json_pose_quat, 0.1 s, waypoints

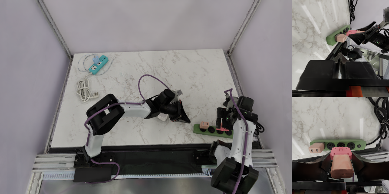R 142 -364 90, 40 -7 -92, -17 -99 0, 65. L 174 -180 105, -1 -87 -49, -17 -48 86, 0. Camera -193 18 956, 52 2 -86, -1 -100 -3
{"right": {"position": [0.142, -0.364, 0.090], "rotation": [0.016, 0.975, -0.081, 0.205], "gripper": 0.065}, "left": {"position": [0.174, -0.180, 0.105], "rotation": [0.505, 0.859, -0.076, 0.039], "gripper": 0.000}}

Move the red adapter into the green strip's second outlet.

{"right": {"position": [0.147, -0.365, 0.093], "rotation": [0.022, 0.973, -0.075, 0.218], "gripper": 0.024}, "left": {"rotation": [0.505, 0.859, -0.077, 0.037]}}
